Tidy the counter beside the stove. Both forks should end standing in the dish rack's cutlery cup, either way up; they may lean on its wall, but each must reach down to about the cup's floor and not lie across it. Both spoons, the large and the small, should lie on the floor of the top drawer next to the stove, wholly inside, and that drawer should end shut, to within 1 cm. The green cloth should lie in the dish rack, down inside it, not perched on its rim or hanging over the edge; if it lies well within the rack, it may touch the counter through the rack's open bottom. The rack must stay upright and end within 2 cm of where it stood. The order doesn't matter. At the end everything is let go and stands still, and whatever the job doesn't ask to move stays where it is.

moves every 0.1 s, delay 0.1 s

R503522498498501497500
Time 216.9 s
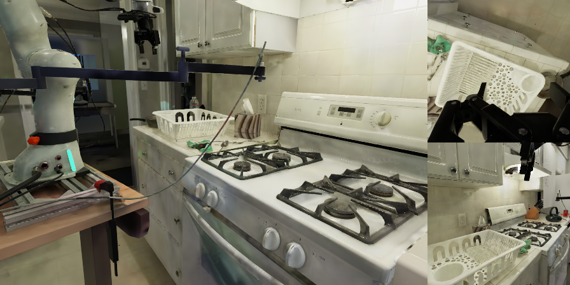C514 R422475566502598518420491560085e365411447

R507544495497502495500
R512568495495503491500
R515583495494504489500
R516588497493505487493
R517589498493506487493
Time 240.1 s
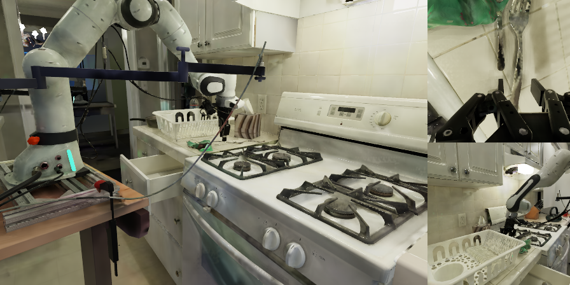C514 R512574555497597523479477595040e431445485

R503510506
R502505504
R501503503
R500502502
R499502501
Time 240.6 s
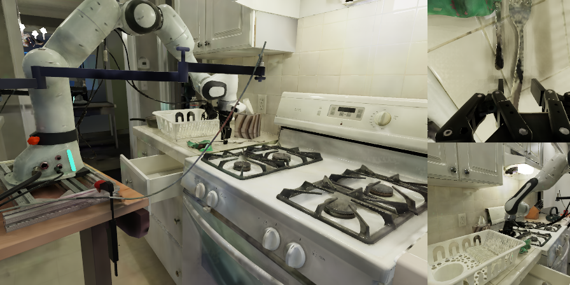C514 R513576557497597523478477595040e433449486

R499503501
R499503501
R499503501
R500502500
hold
R501501498
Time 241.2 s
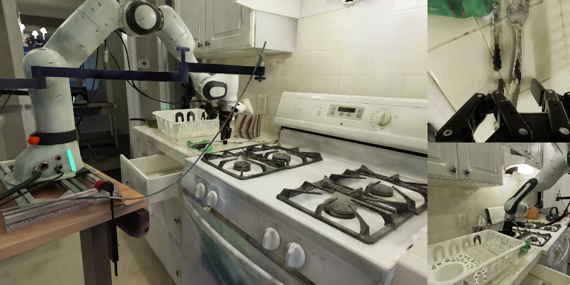C514 R512576557495597523478477595040e433450487

R501500497
R501500498
hold
hold
hold
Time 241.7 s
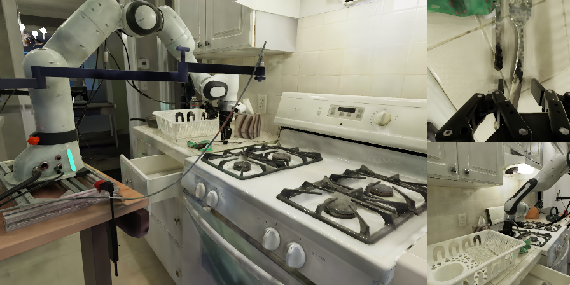C514 R513576557495597522477478595040e433450487

hold
R500499500500501501460
R500499500500501500460
R500499500500501500462
R500500500500501500471
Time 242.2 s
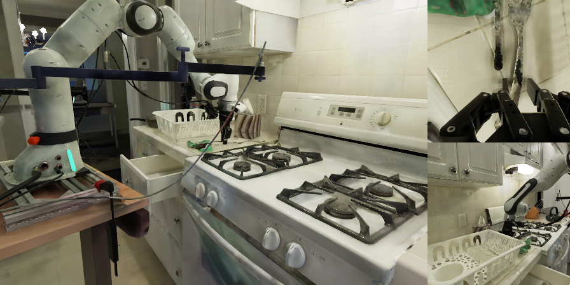C514 R513576557495598521478478595025e433450487

R500500500500500500480
R500500499500500500486
R500481495500500500486
R501463491500500500486
R496437488504495498490
R490416486507490496490
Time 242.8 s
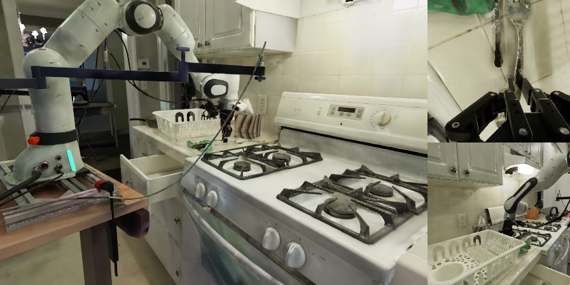C514 R515571557496598522478478595014e430446485

R471409494511483494490
R451410501514478493490
R435422516516475491490
R426432526516473490490
R426445536517472488490
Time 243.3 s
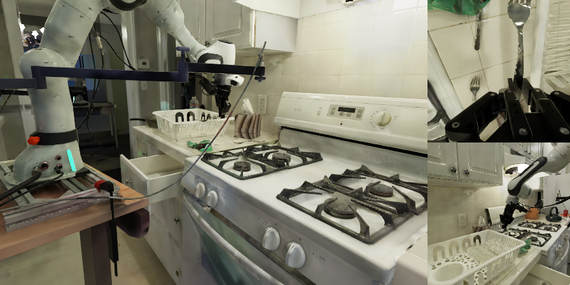C514 R507542561497594535458467585014e421432478

R429453541518472486490
R433462545519472484490
R438467547519472483490
R441473550519471483490
R443476552519471483490
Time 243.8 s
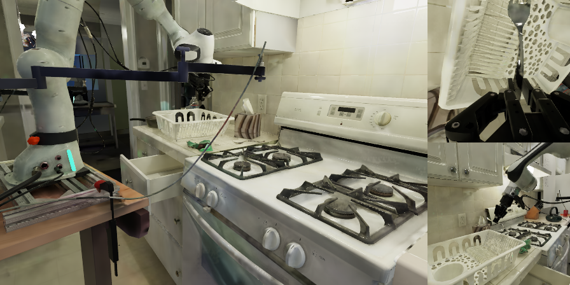C514 R481524583492583555427457554014e408422475

R445480554519472482490
R447483555520472482490
R448487557520473482490
R449491560520473483490
R451495564521474484490
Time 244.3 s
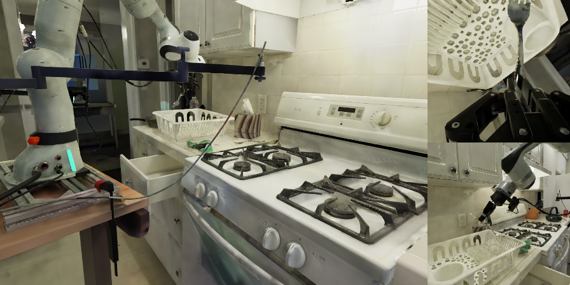C514 R457516606481570569408463511014e406422478

R453496568521474485490
R452498571521475485490
R451500572521476486490
R449502573521477487490
R448503572520478487490
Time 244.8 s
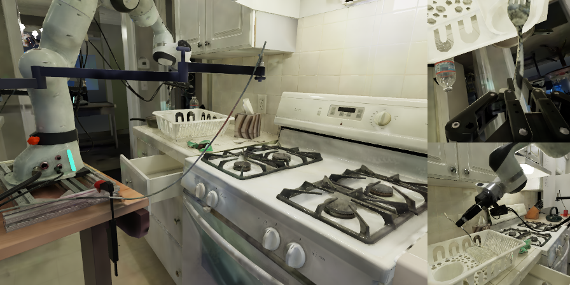C514 R433514629464557574407480471014e412429485

R454504565518482488490
R460504558516485489490
R478502540512491492490
R494500525508496494490
R506499513506500496490
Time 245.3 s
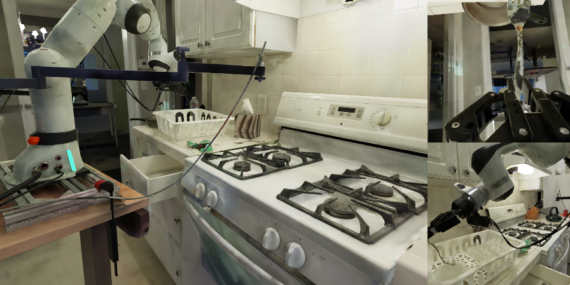C514 R413516649452548573415495447014e418440497

R509498507504501496490
R507497505504501496490
R505498503503501496490
R503499502502501497490
hold
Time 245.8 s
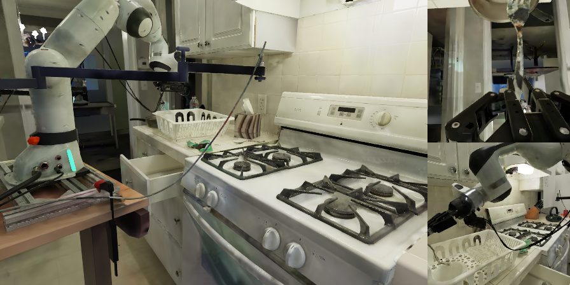C514 R415515651453547575415499448014e418442498

hold
hold
hold
hold
hold
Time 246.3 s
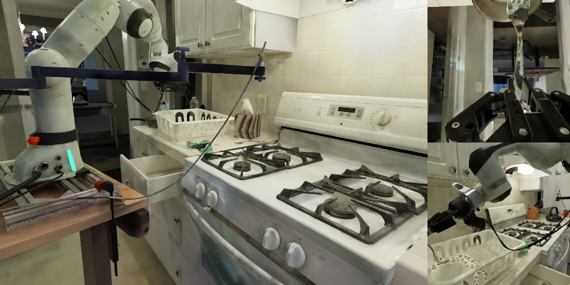C514 R416515651454547575414500448014e419443499

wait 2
R501516496
R502532493
R504547491
R505555490
R505555491
R505553492
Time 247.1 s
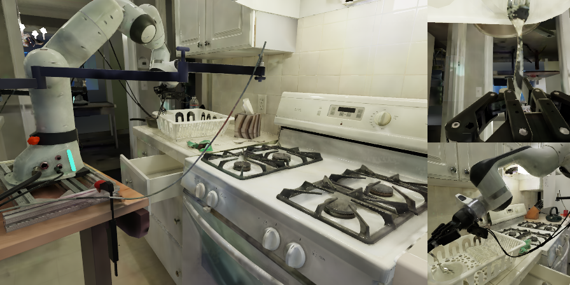C514 R417530648454548575415500448014e423448499

R503541494
R502530496
R501517499
R500508500
R500501502
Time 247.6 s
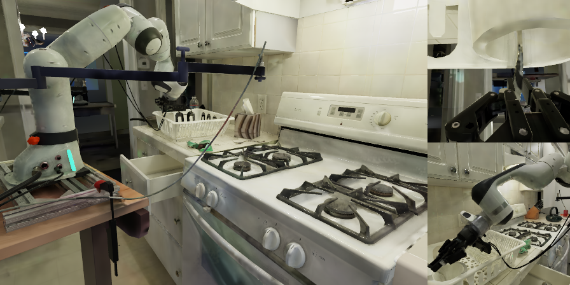C514 R418543646454548575415499448014e428456500

R500499502
R500498502501500500520
R501498502501500500520
R501499501501501500520
R501499501501501500513
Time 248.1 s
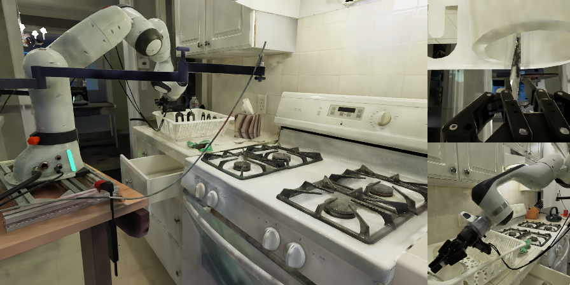C514 R418543646454547575415500448030e428456500

hold
hold
hold
hold
hold
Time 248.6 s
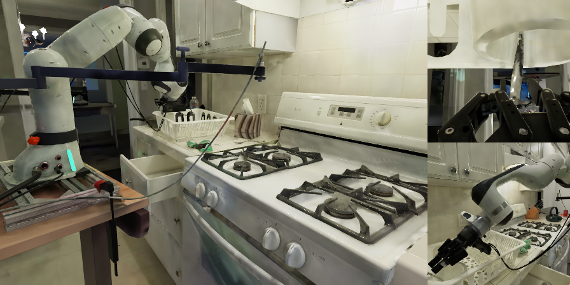C514 R418543646454547576414500448034e428456500

hold
R507488489
R514476477
R529469458497503501500
R540465441494505502500
R551471429488512505500
R557479424482518509500
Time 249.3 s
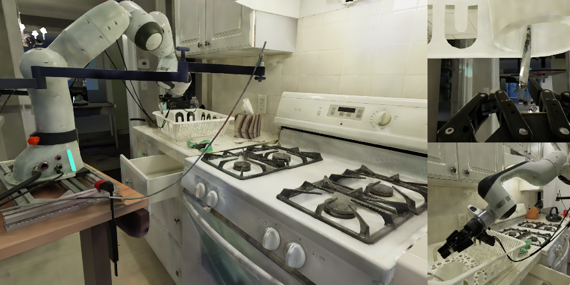C514 R430535639459546579411499454034e430451493

R559489423478523511500
R559495425475526513500
R561499427474528514500
R562499428473530514500
R563500428473532514500
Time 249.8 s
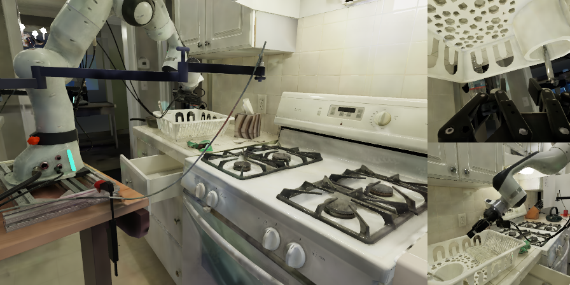C514 R457533617477559578403480486034e424436481

R562501428472533515500
R559503428472534515500
R557504427473534516500
R554507424473535516500
R552509422474536516500
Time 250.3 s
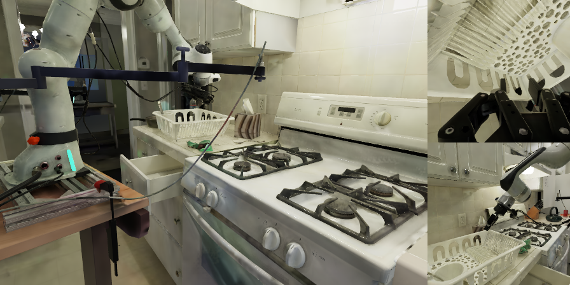C514 R487537590496581559414468539034e417430481

R546513420475536516500
R541516418475536515500
R526526417476535515500
R514534417477534514500
R498550430478532513500
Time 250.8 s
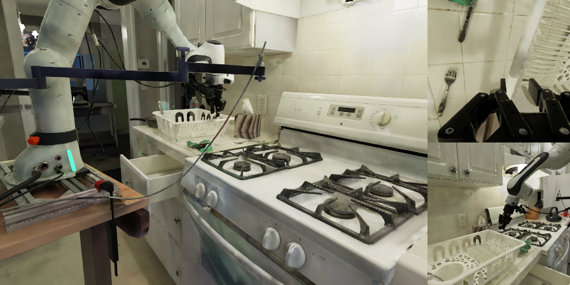C514 R502544563502593536441472576034e416429481

R486565441478531513500
R483568463482525511500
R486566480485520508500
R494543490490513504500
R502522494493509501500
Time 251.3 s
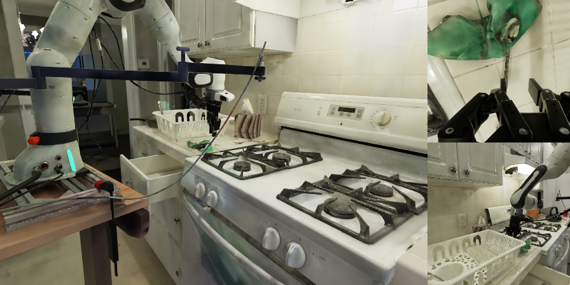C514 R498567548496599517469483594034e419434486

R507505495495506500500
R509496494496505499500
R509495493496504499500
R506496493496504500500
R503498494497503500500
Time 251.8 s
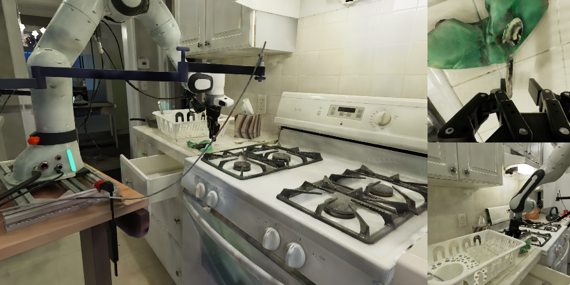C514 R499571547497599514473486595034e420436488

R500499496498502501500
R498500497
R498499499
hold
hold
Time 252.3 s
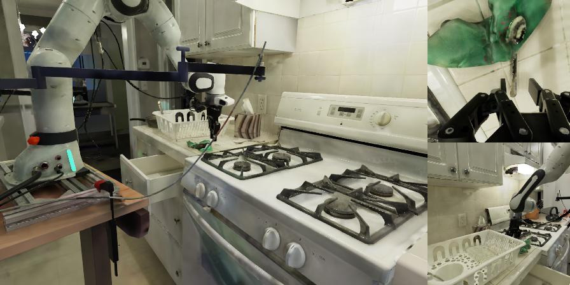C514 R499570546497599512475488596034e420436488

hold
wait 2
R499507500
R499515500500498500500
R499518501
R500520502
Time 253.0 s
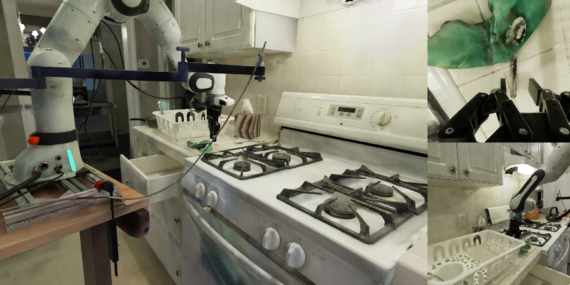C514 R499572546496599511476488596034e421437489

R502517503
R504514505
R505510505502498498500
R506507505502498498500
R506505505502498497500
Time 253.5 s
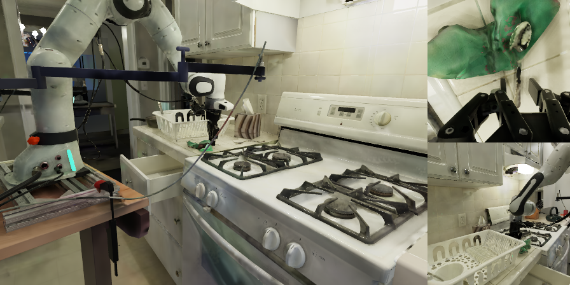C514 R498576545495599510475489596034e422439490

R506504505502498497500
R505504504502498498500
R505505504502498498500
R504505504502498498500
R503504503
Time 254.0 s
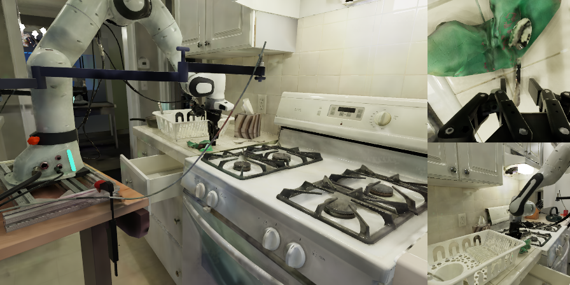C514 R499576546496599511474489596034e422439490

R502502502
hold
hold
hold
hold
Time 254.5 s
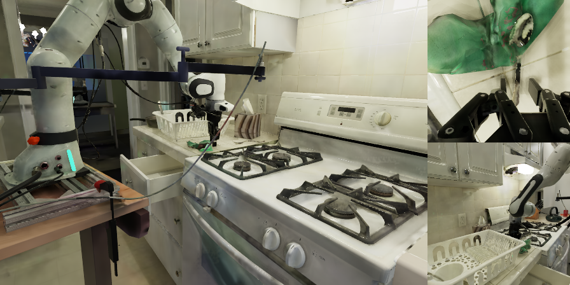C514 R499577547497599512473488596034e423440490

hold
hold
hold
hold
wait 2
R499499499500500500466
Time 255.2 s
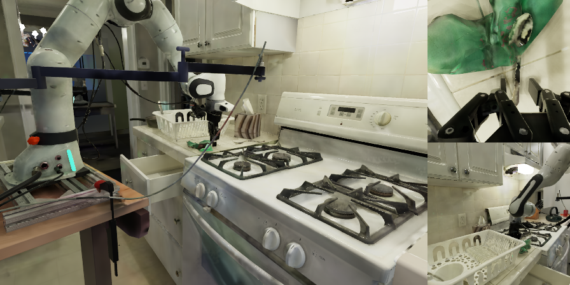C514 R499577547497599512474488596034e423440490

R499499499500500500466
R499499499500500500468
R499499499499500500477
R499499499499500500487
R499499499499500500492
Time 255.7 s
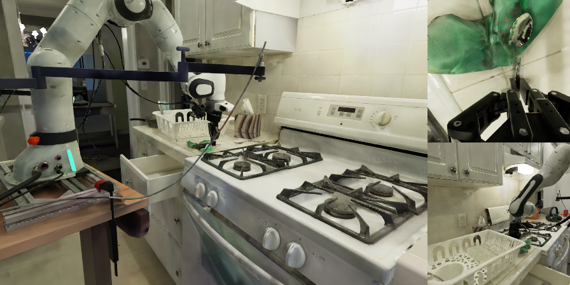C514 R499577547497599512474487596009e423440490

R500483497499500500492
R500466495499500500492
R500449493
R498436490
R496449489
R494467489
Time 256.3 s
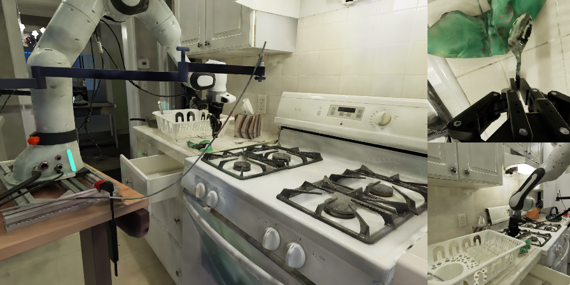C514 R501565547498599514474486595009e420436487

R492486489
R491498489497500501492
R491502490497500501492
R493500492
R496496495
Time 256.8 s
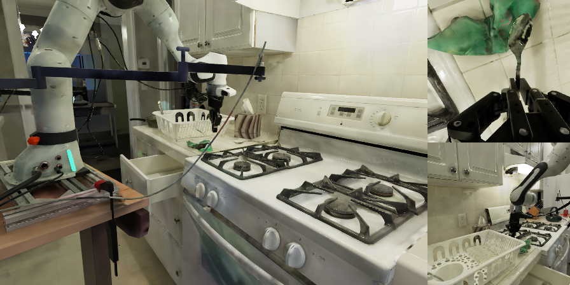C514 R501560545497599513473487595009e417432485

R498494498
R499495500
R499497501
hold
hold
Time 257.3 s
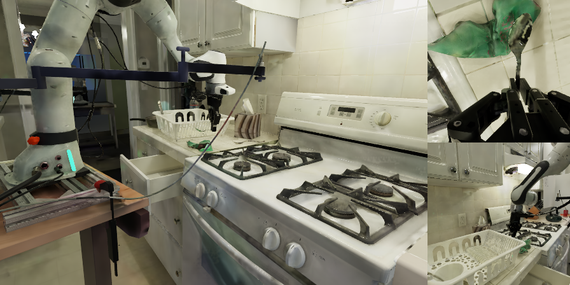C514 R499559545497599512473488596009e416430484

R501502500
R501502500
R501502500
R501501501
R502501501
R502501501
R502501501
R497495498
R493488495500501500492
R475488483499504500492
R456488471498506500492
R436493460498509499492
R423496455498511498492
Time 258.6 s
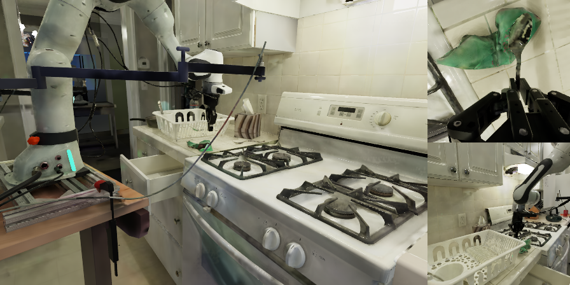C514 R494558540496599510478489597008e412427482

R415502455498513497492
R411505456499514496492
R409511464499514496492
R410516470499514495492
R413524483499515496492
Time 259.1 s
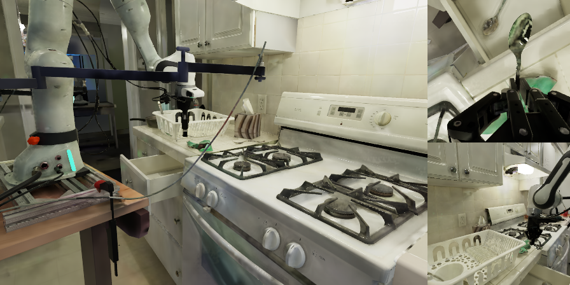C514 R465562526498600506494494600008e398417474

R417531494499515496492
R428541511499515496492
R438549525499515496492
R453560537499514497492
R466570545498514498492
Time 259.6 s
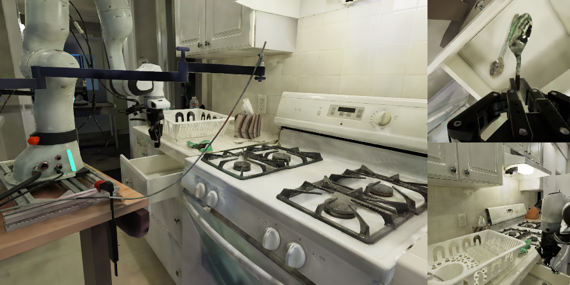C514 R435576526503600502512498599008e393418478

R482581544498512498492
R495589543498511498492
R505592531498508498492
R510593520499505498492
R511578513500503498492
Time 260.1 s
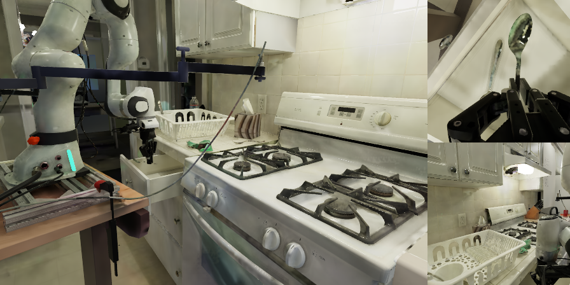C514 R424604538503600498525502597008e399436505

R509562510501502498492
R506541510502502499492
R505525511502502499492
R504514511503502499492
R503507510503502499492
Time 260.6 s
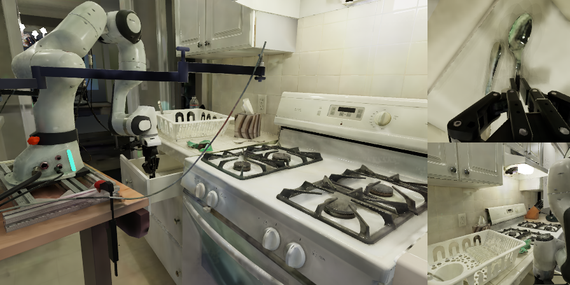C514 R426619538504600496525503597008e403451517

R502504509503502499517
R501504507502502500517
R501504507502502500517
R501504507502502500509
R501504505
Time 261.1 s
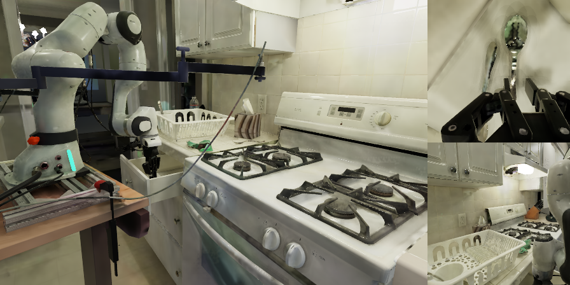C514 R426619540505600497527501596026e404452517

R501504503
R501503501
R502502500
R501500500
hold
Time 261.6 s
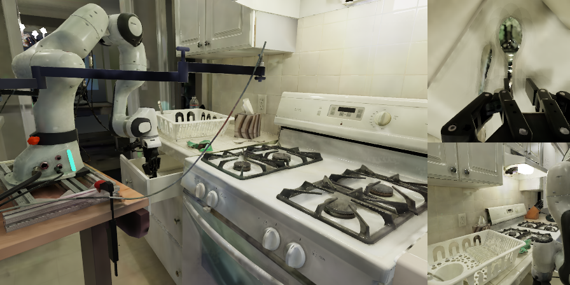C514 R426620540505600498528500596026e404453518

hold
hold
hold
R500483499
R500468499
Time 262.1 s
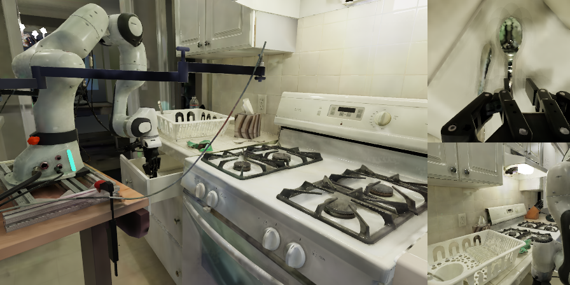C514 R427620541505600498527500596026e402451517

R494443499494493499495
R486422497487487498495
R469411491479479496490
R451407488475474495494
R436418479472472494489
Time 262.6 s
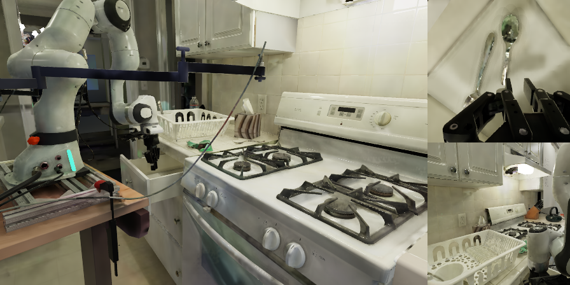C514 R424601543510598485508514599015e388439512

R431431470471472493494
R431452462471473492489
R434467459471473491494
R441491462473474491492
R446510468474474490500
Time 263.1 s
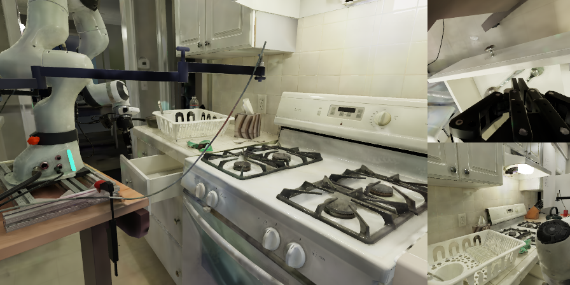C514 R399586535526588460476546586003e366428504

R469530478477476490500
R490545488478478489500
R517547493484485490500
R535544495489490492500
R542527503494494493500
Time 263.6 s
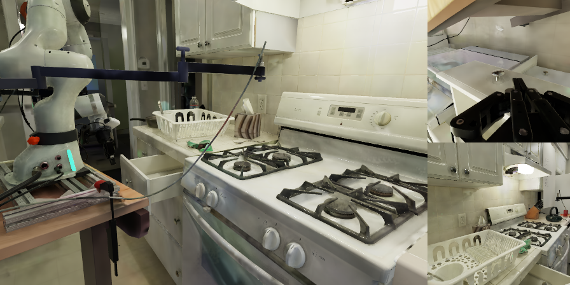C514 R386597526543574449459567562000e353438512

R542513513498496495500
R546502526502494494500
R550497534504492492500
R556496539505490490500
R564497544507487488500
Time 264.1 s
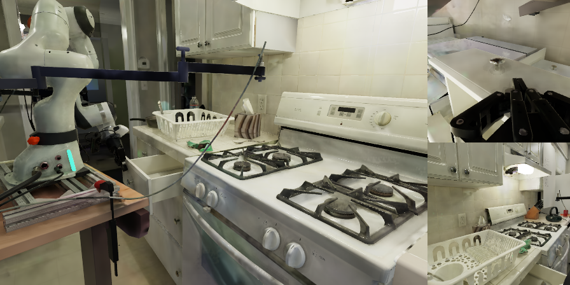C514 R399604529549571449459570558000e352448520

R570497549508486487500
R572497550509486485500
R571498550509486484500
R569498549509486484500
R564498547509487485500
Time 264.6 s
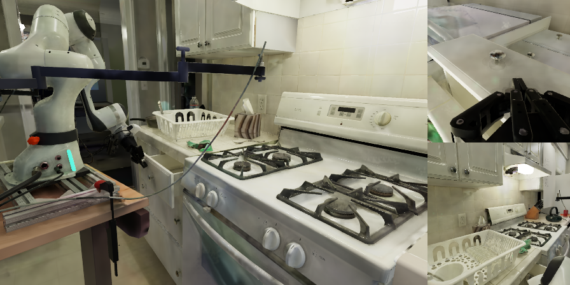C514 R419604543562569463457570557000e352454523

R560498545509488485500
R550497539508490487500
R541496534507491489500
R528495525505494491500
R518494519504496493500
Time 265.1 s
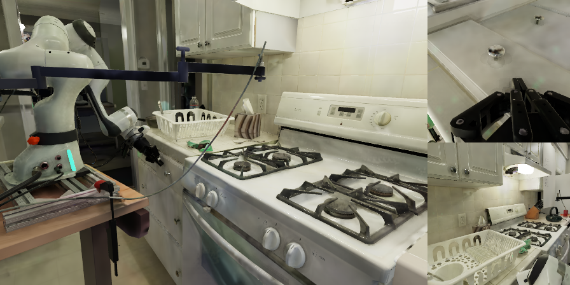C514 R436606554573564475458571557000e350463527

R511492515504497494500
R508491512504497495500
R507490511504498495500
R507490511504498496500
R507491510504498496500
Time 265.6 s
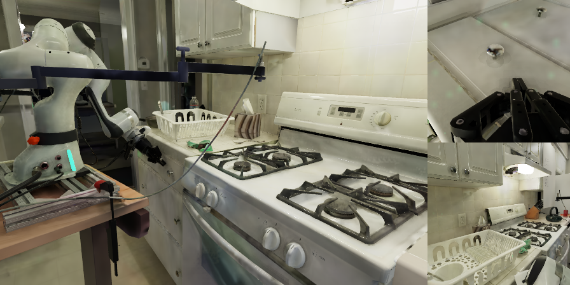C514 R438606556575562477459571557000e349466528

R506493508503499497500
R504496504
R502499501
R502499501
R502499501
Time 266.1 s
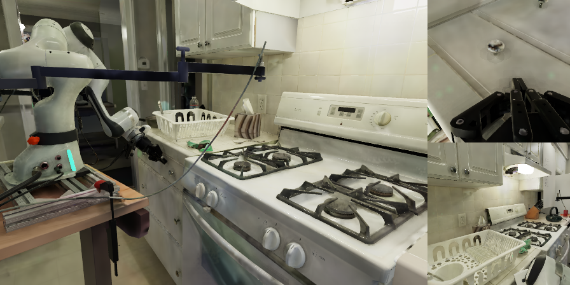C514 R439604558577561480460571558000e347465527

R502499501
R502499501
R502499501
R502499501
R502499501
R502499501
R502499501
R486494496
R469489490
R454473484504508502514
R443459475507516505508
R450435469512527508517
R460417467515533511509
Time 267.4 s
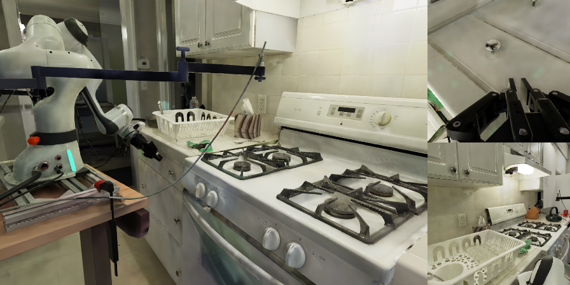C514 R430597559577561480466565568010e346456521

R477406466517538514522
R488403464519541517513
R499407462521542519525
R504413462522542520517
R513423461523542520526
